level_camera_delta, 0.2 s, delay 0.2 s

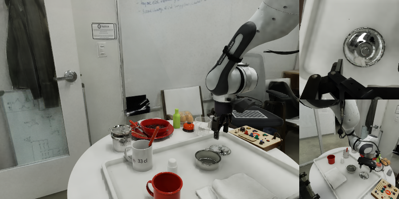R 307 398 776, 0 100 -1, -70 0 -71, 89. Camera 476, -1 28 96, 100 3 0

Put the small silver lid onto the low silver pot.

R501524499500501500446
